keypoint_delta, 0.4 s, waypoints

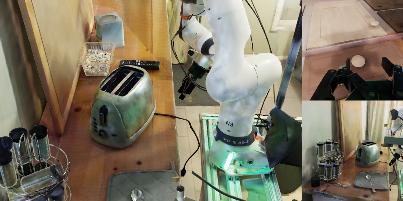R 135 1011 1382, -51 84 -20, 0 -23 -97, 70. Camera 874, 0 60 80, 100 0 0

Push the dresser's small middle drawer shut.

done
